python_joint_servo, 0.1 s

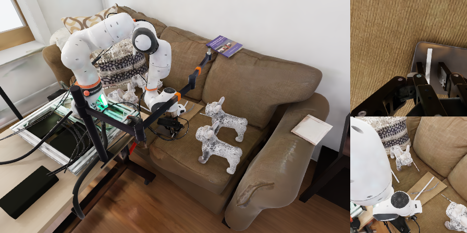R joints -50 65 -9 -122 -23 191 -44, 237 -387 48, -4 -9 -99, -23 97 -8, 25. Camera -531 -898 1138, 59 38 -71, 55 -84 0
arm.servo_j([-0.868, 1.138, -0.163, -2.123, -0.399, 3.333, -0.775])
arm.gripper.move(0.025)

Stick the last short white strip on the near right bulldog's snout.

arm.servo_j([-0.886, 1.182, -0.152, -2.074, -0.397, 3.332, -0.777])
